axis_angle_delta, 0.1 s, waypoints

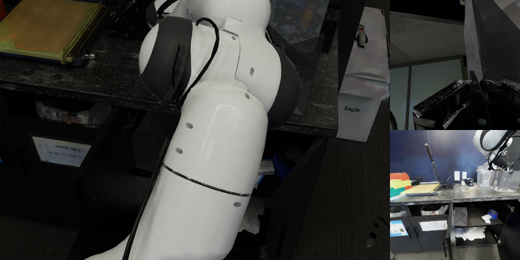R 709 -64 570, -2 -76 -65, 99 -8 8, 4. Camera -192 -103 1228, 68 18 -71, 26 -97 0

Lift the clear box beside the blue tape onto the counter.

position: 1.8 -0.6 -2.8; rotation: -0.52 0.83 0.22 2.2; gripper: 0.0
